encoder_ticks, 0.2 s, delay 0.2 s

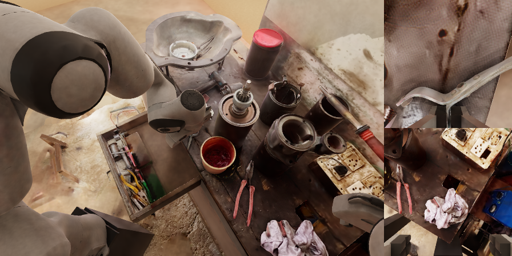R joints -1 -37 0 -158 0 120 44, 328 -306 314, -2 0 -100, 1 -100 0, 78. L joints 0 33 -9 -132 48 165 103, 489 191 13, 10 10 -99, -93 37 -5, 3. Camera 149 3 770, 43 22 -88, 47 -88 1
2039,1622,2049,245,2051,3411,2548,78,2051,2426,1949,547,2596,3926,3222,3

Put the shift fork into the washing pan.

2039,1622,2049,245,2051,3411,2548,78,2084,2366,1911,506,2563,3903,3255,0
